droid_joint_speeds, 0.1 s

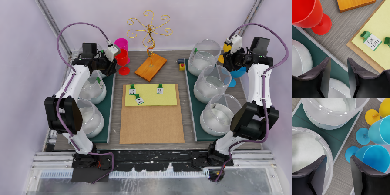R joints -20 94 91 -43 -29 -44, 427 -394 247, 74 25 -62, 48 -85 23, 41. L joints -5 99 86 -34 29 35, 446 203 192, 55 -53 -64, -75 -65 -10, 27. Camera -169 8 955, 49 2 -87, -1 -100 -2

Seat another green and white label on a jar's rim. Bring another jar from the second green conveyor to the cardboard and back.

[0.00, 0.00, 0.00, 0.00, 0.00, 0.00, 0.55, -0.31, 0.52, 0.11, -0.07, 0.03, 0.36, 0.71]
